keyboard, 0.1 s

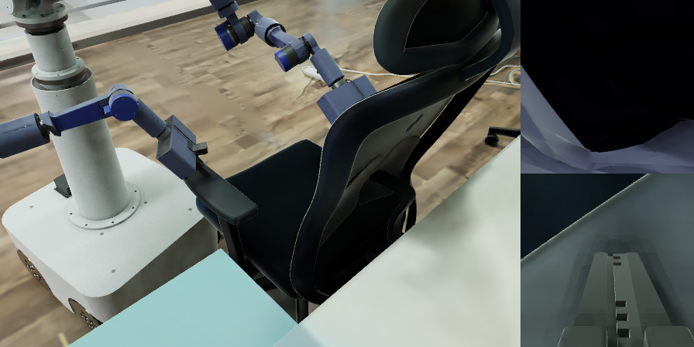R -136 669 807, 58 81 7, 11 0 -99, 0. L 277 555 795, 54 57 -62, -76 1 -65, 43. Camera 1353, 0 64 77, 100 0 0

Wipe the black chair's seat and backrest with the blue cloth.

L> a3 f5 s1 x13
